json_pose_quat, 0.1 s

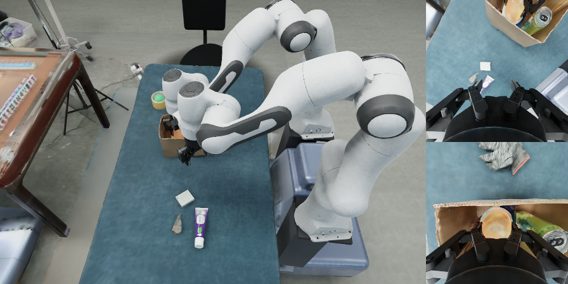R 586 -50 107, 0 0 -100, -98 -21 0, 63. L 470 175 254, 0 0 -100, -73 -68 0, 69. Camera 344 744 1101, 7 -60 -79, -99 -12 0
{"right": {"position": [0.586, -0.050, 0.107], "rotation": [0.002, 0.777, -0.630, 0.000], "gripper": 0.063}, "left": {"position": [0.470, 0.175, 0.254], "rotation": [0.000, -0.917, 0.400, 0.001], "gripper": 0.069}}

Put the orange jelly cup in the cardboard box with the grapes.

{"right": {"position": [0.594, -0.047, 0.099], "rotation": [-0.001, 0.778, -0.628, 0.000], "gripper": 0.023}, "left": {"rotation": [0.001, -0.917, 0.399, 0.001]}}
